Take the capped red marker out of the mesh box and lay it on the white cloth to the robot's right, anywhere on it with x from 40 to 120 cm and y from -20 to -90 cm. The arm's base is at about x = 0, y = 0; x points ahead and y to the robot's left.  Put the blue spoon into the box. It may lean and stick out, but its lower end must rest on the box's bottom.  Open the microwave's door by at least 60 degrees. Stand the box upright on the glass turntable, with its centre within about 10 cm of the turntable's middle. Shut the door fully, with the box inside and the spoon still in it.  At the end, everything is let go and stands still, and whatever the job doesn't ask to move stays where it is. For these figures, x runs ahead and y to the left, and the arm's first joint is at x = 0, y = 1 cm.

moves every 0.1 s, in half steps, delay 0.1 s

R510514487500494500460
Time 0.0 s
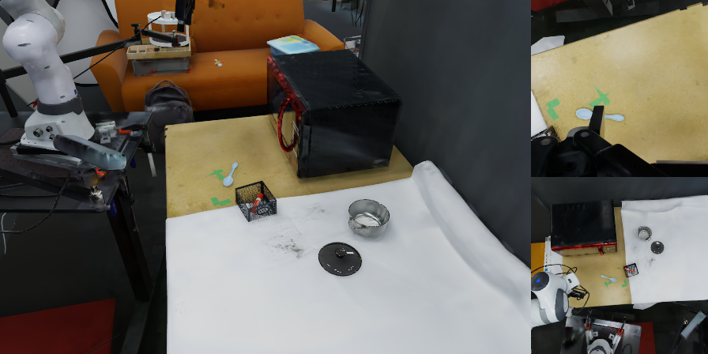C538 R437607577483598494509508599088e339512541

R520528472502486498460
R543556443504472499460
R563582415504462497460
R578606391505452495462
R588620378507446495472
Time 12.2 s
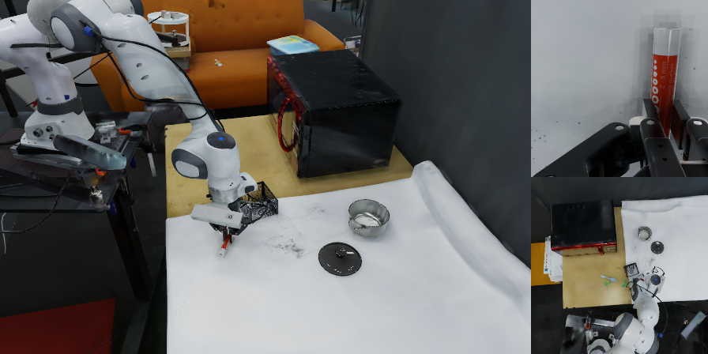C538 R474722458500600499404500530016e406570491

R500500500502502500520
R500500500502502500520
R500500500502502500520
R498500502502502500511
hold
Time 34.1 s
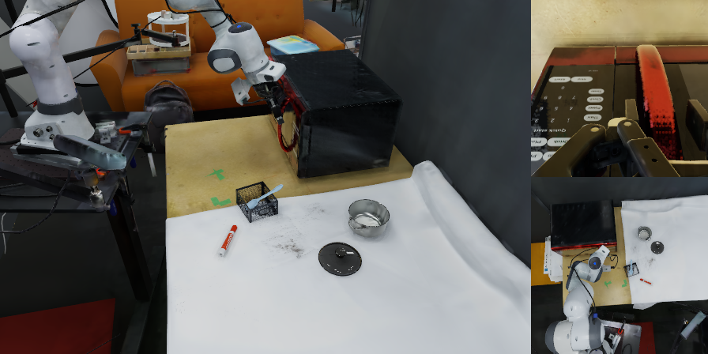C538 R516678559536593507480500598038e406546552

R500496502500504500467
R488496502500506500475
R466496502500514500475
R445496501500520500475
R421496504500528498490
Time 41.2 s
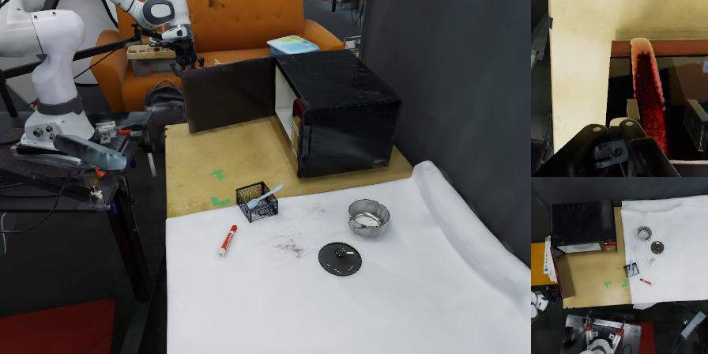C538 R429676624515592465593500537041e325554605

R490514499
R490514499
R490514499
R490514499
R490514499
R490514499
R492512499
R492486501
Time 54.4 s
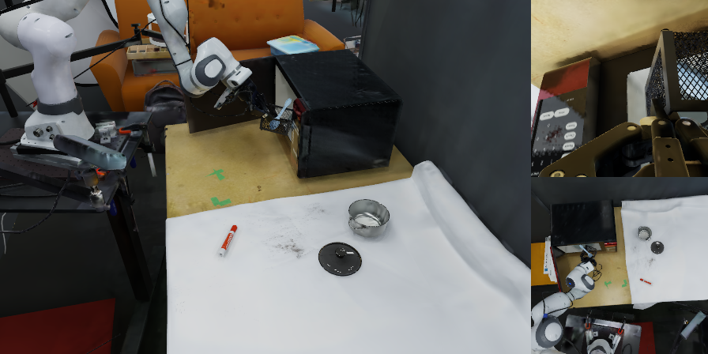C538 R508687575563576484525500597003e393565593

hold
hold
hold
hold
hold
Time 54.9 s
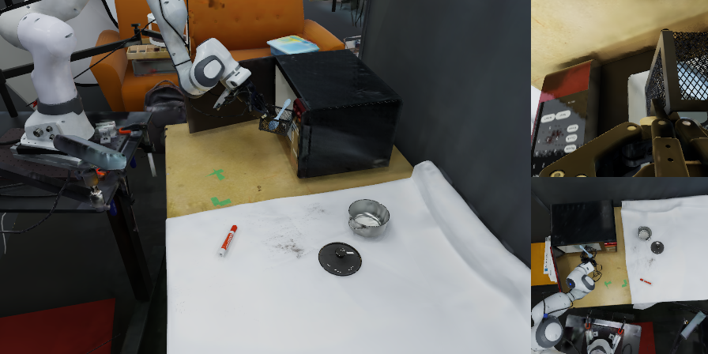C538 R507688575563576484524500597003e393565593

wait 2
R514502514501496496497
R527506528499492494497
R549512546497486490497
R567520561496480485497
R576526566496478483497
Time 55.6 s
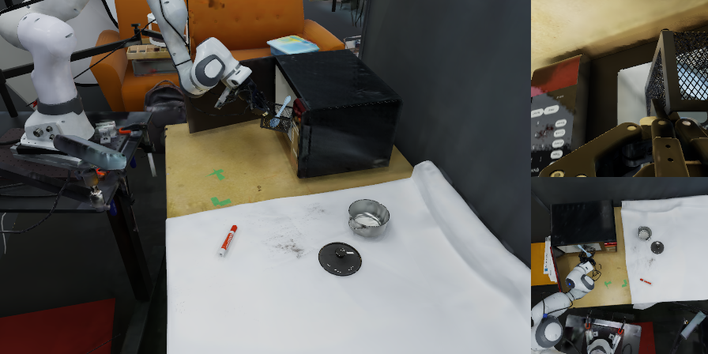C538 R509686578565575487521499598003e393566593

R587534561496478483497
R598538557496478483497
R605536549496480483497
R610534536496484485497
R608534526497488490497
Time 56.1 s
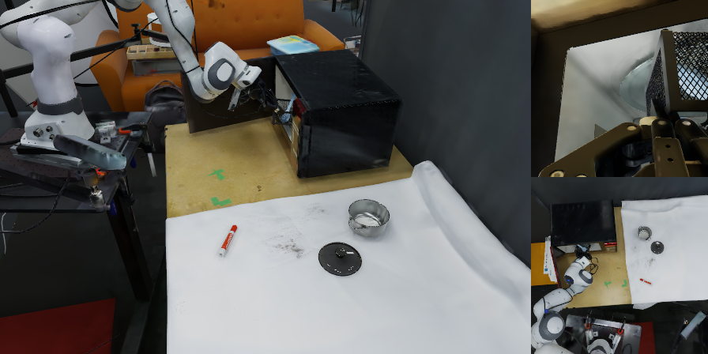C538 R521688589572569494509499600003e396576593

R594534518497490492497
R583536511499494496497
R569538509
R559540509
R549538510
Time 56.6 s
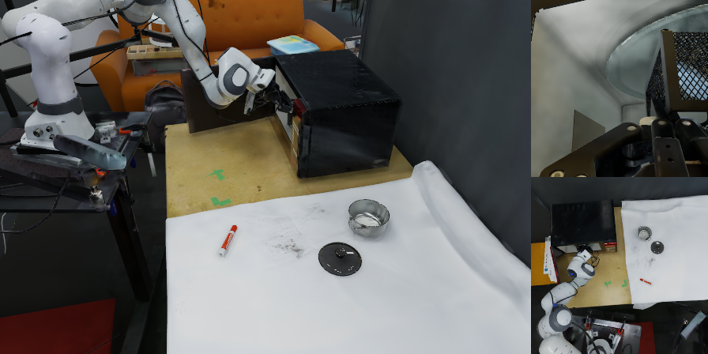C538 R535689590575566498505498600003e403585588

R541536511
R531540510
R525544509
R519548506
R517550506
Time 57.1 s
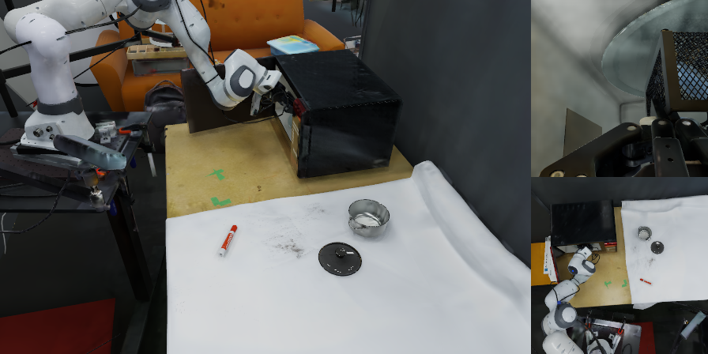C538 R540691591576565498504498600003e406588585

R515548506
R513542506
R511536505
R511532505
R509530505
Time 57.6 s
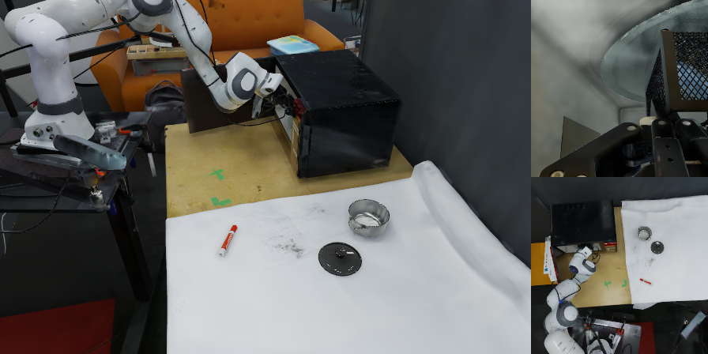C538 R541693591576565498504499600003e407591584

R509526507
R507516509
R505506509
R503500504
R502498502
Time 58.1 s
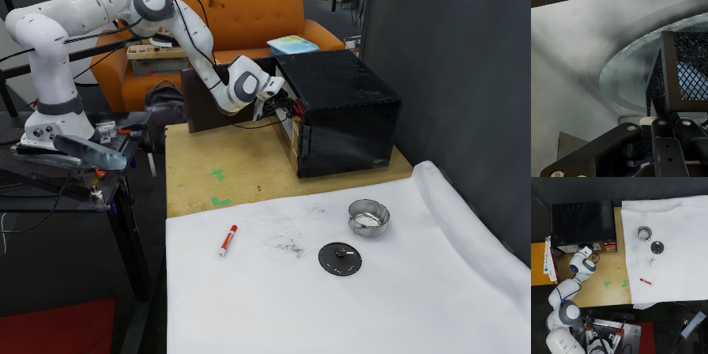C538 R542697591575566498504500600003e408594583

hold
hold
hold
hold
hold
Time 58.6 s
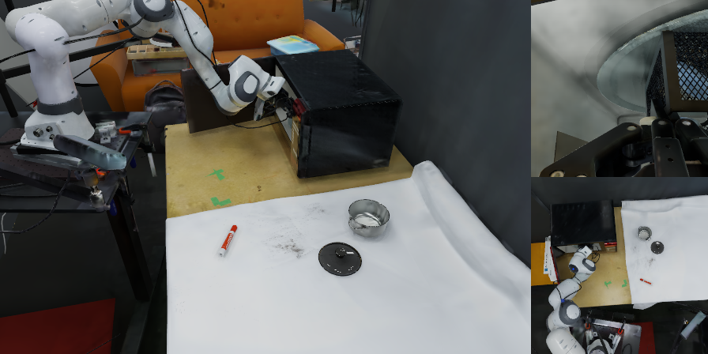C538 R543697592575566498504499600003e408594583

hold
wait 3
R496498498500500500531
R496498498500500500531
R496498498500500500529
R496498498500500500520
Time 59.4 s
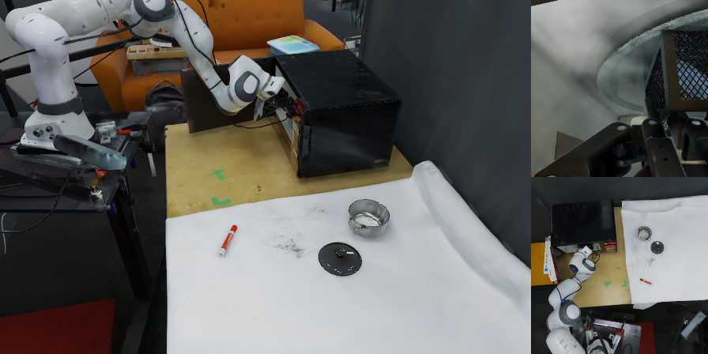C538 R543697592575566498504499600019e408594583

R496498498500500500510
hold
hold
hold
hold
R498496502
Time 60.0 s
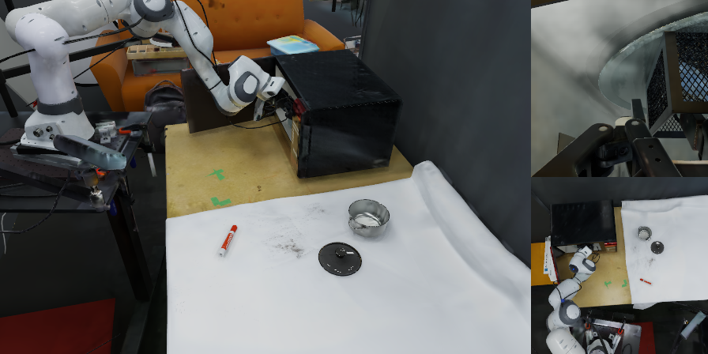C538 R542697591575566497504499600034e408594583

R500496502
R499498504
hold
R483486504
R469470504
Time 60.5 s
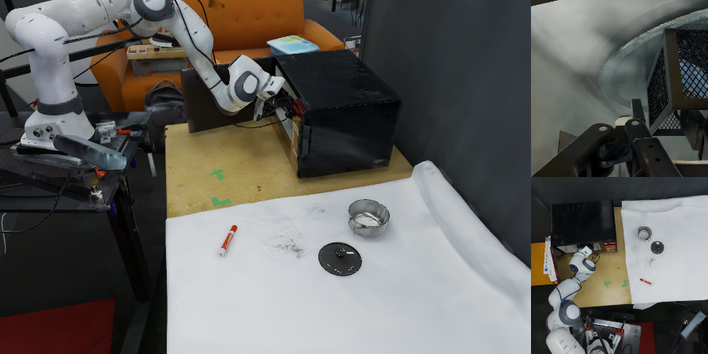C538 R542697591575566498504499600034e407592584

R445448501
R425430501498502504500
R390416494498508512500
R358408490501514520500
R334402487502518529500
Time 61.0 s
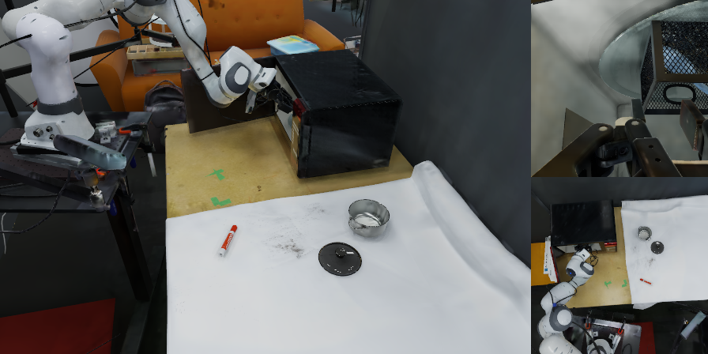C538 R533687592575566497505499600034e401582589

R319402483502520532500
R327414478500518534500
R342422478500516532500
R378440479498512528500
R412454479497508522500
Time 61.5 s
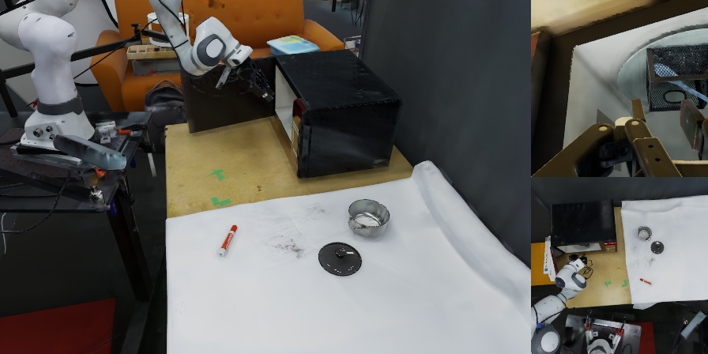C538 R506672592564577492516497599034e386554591

R452468482496504514500
R480480483495502507500
R500486486493500505500
R510490487494498503500
R513488492494498501500
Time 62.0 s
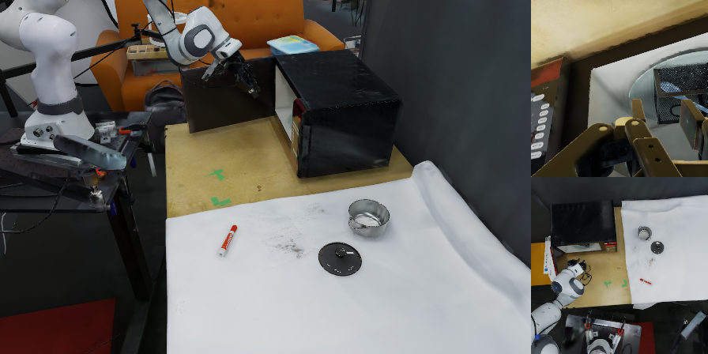C538 R496669591558581491519497598034e380543587

R515488492494498501500
R515488494
R514488498
R514492504
R510496503
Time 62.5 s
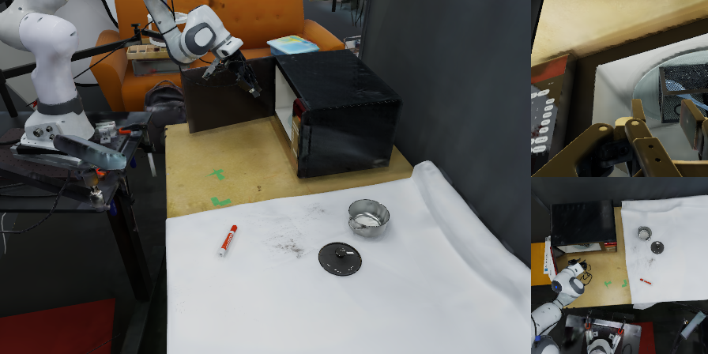C538 R497667589557581490519499598034e380542587

R506502503
R504504501
R502506498
R502506498
R502506500
R502504502
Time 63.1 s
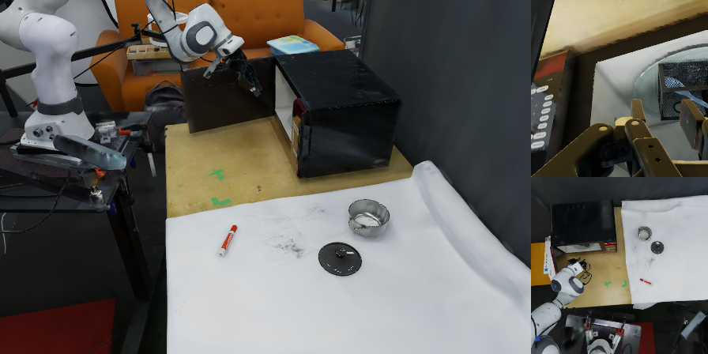C538 R498667589557581489519500598034e380542586

R502504502
R502504502
R502504502
R502504502
R502504502
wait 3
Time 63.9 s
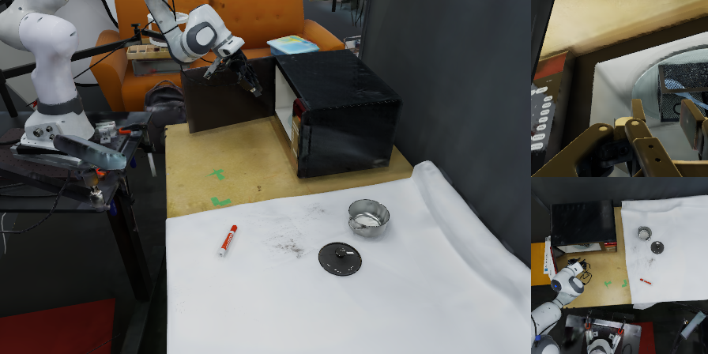C538 R498667590557581489518500598034e380543587

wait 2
R488488513502504500500
R475476523502506502500
R446454548503512504500
R417430566503520506500
R388408587505526509500
R363398596506528513500
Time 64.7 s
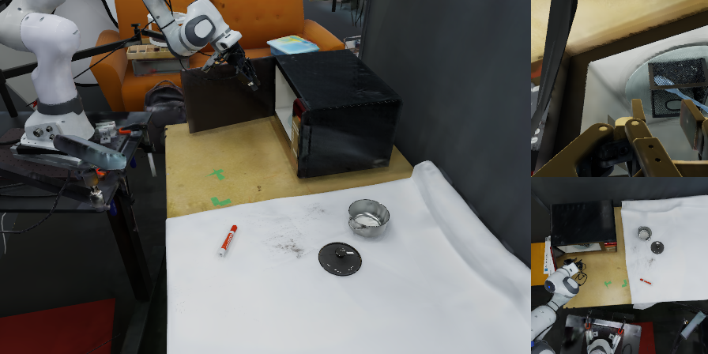C538 R493660599557581486523500597034e371539588

R349400596508530515500
R346404589508532515500
R357424597508532517500
R369444609510532517500
R391472625508532515500
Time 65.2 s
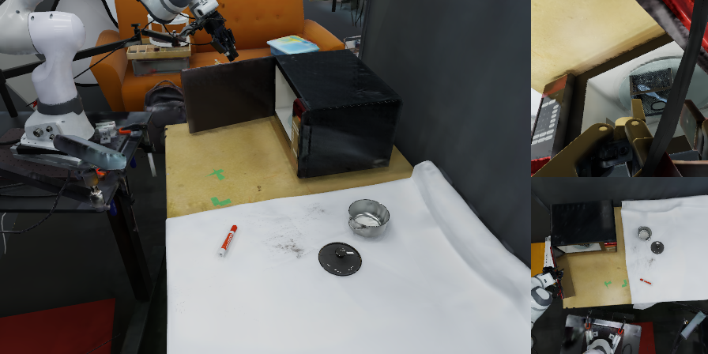C538 R469644622549585480539500592034e350532588

R412490636506532513500
R438536609505526509500e494542548
R462574578501522506500e506558561
R486604532498516502500
R504616501498512502500
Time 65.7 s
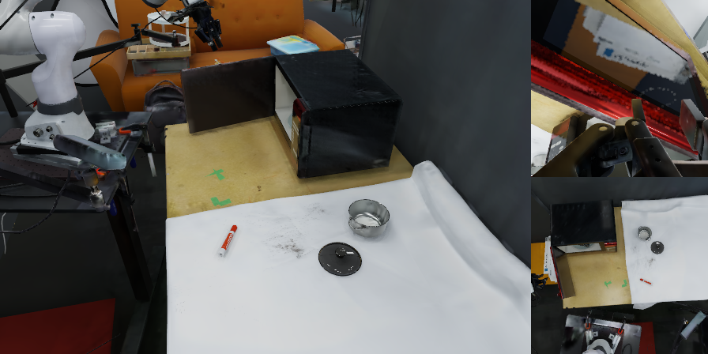C538 R456647642541589479549499587034e346534591

R517600474498506500500
R523580459
R527546443502498496500
R523522430504496497500
R520506418504488499500
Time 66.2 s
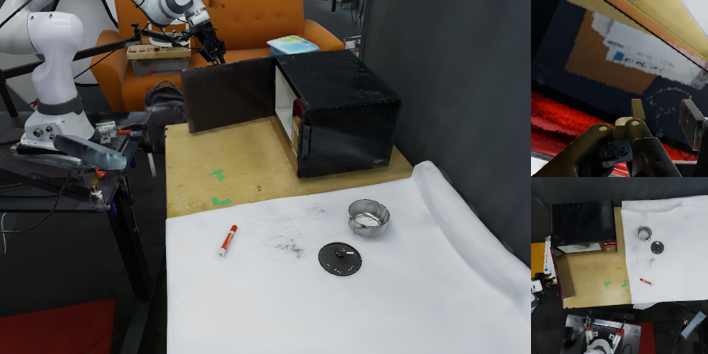C538 R460663635541587474551501586034e350542599

R520498408504482501500
R531494385502472502500
R541490370503464504500
R553488368503458504500
R563488369505456505500
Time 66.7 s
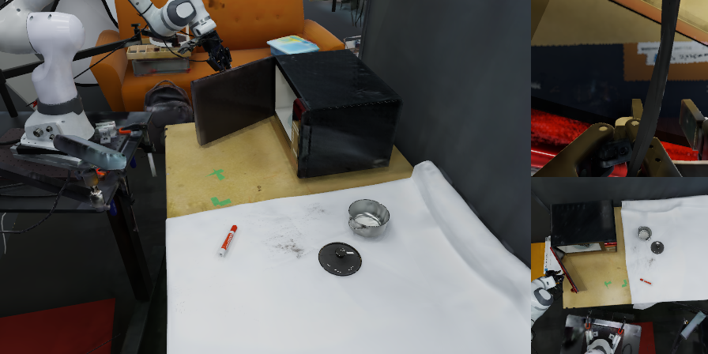C538 R470665619547586480539501592034e355540595

R571488386505456507500
R579488403505454507500
R590486423505454505500
R601482438506454503500
R608480459506456501500
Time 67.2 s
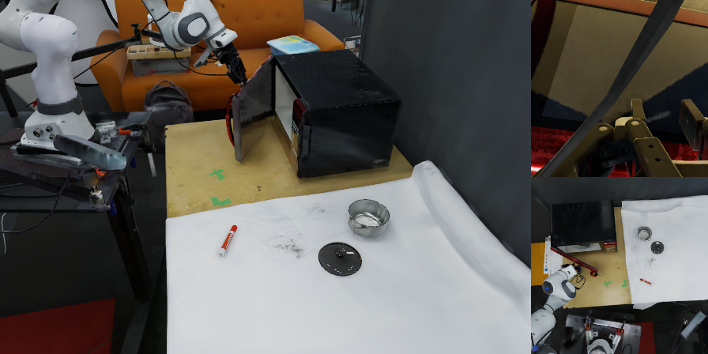C538 R487666597548588492513502599034e376536581

R610480472504458501500
R597482486504464499500
R581486496502470498500
R560494506500478498500
R545504514498482500500
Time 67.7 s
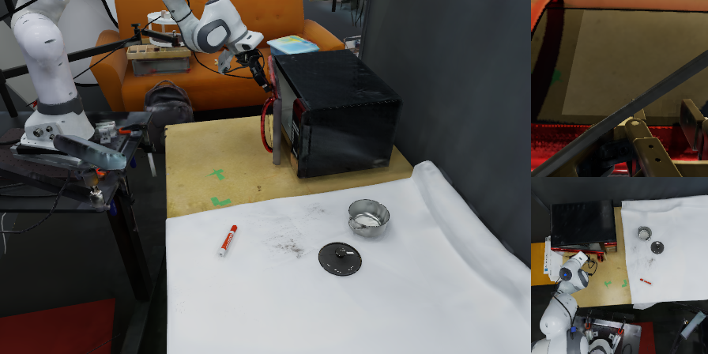C538 R507662589548588505492499600034e393536563

R536512517498484502500
R532514514498486504500
R531514508496488503500
R532512504496490503500
R522512503496492503500
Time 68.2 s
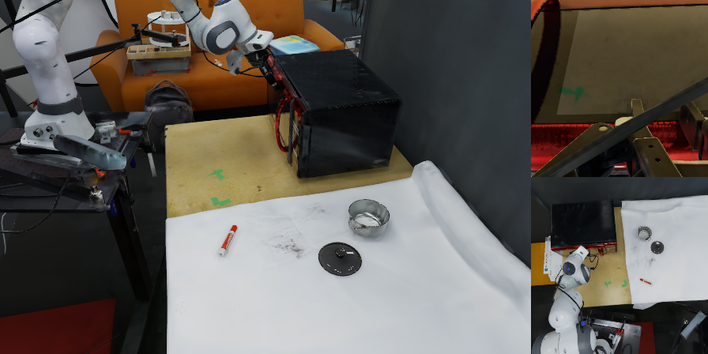C538 R514662591548587510484498599034e398539557

R510512503496494503500
R510508503
R509508505
R509508505
R509508505
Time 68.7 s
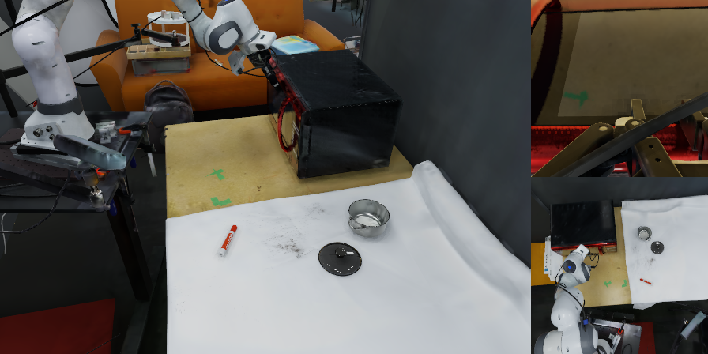C538 R515663591547588510482499598034e400540556

R510506503
R510504503
R510502503
R510498503
R510496503
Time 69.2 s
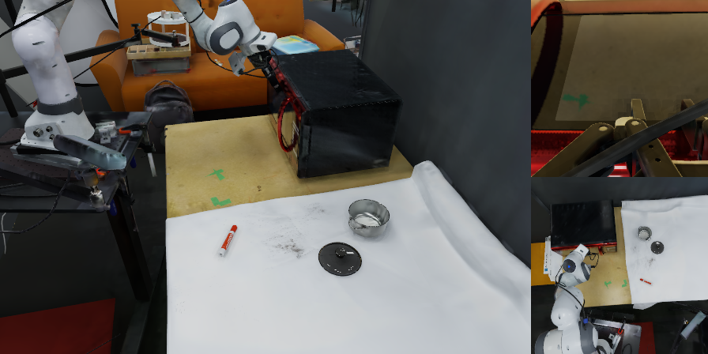C538 R515664591546588509481500598034e400541556

R510496503
R510496503
R510496503
R510496503
R510496503
R494488499502500496540
R480480497502500496540
R447464489502500496540
R415450485502500498540
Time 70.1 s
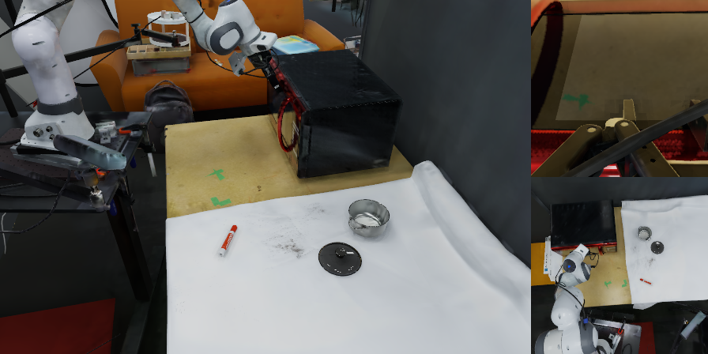C538 R515664591546588509480500598051e399540556

R390442478502502498532
R371440472500502500523
R376448474502502502514
R386458476
R410472479
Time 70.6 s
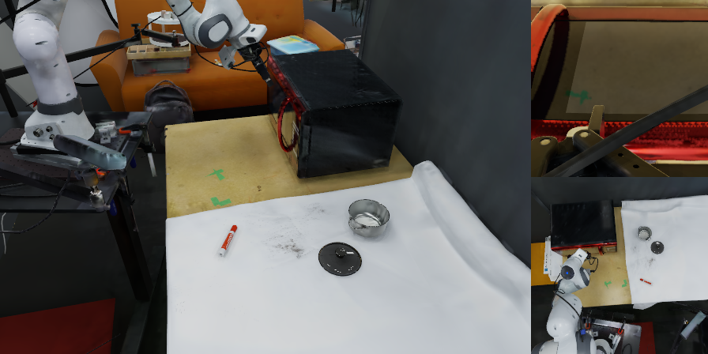C538 R505656590547588510479501598088e392532555

R430482481
R441490485
R449494488
R453496490
R455494490
